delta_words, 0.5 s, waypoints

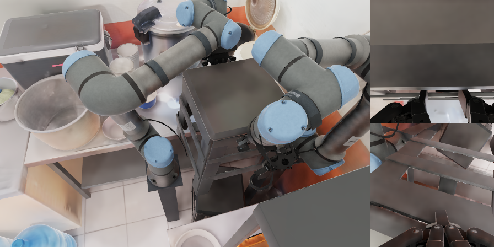R 202 615 378, 11 89 44, -89 29 -36, 0. L 128 688 682, 10 89 -44, -97 -2 -25, 40. Camera 1067, -1 82 57, 100 1 0

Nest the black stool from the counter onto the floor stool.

R right 1 up 1 near 4 tipnear 1 L right 4 up 1 near 9 tipaway 0 close 1
